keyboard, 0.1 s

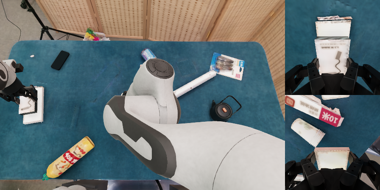R -49 686 178, -29 95 -12, 37 0 -93, 74. L -515 789 280, 4 98 -21, 98 0 19, 59. Camera 853, 1 93 37, 100 -1 0

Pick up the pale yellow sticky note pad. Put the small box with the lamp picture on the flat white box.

R> x40 L> f3 w1 x40
